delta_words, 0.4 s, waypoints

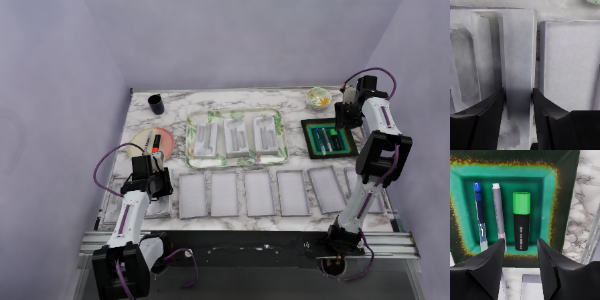R 454 864 618, -3 92 40, 100 0 6, 39. L -257 903 368, 10 85 51, 98 -16 9, 35. Camera 962, -3 86 51, 100 3 0

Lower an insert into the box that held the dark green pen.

R right 1 up 1 cw 1 open 1 L left 28 down 8 near 6 tipnear 2 ccw 1 tipleft 3 close 11
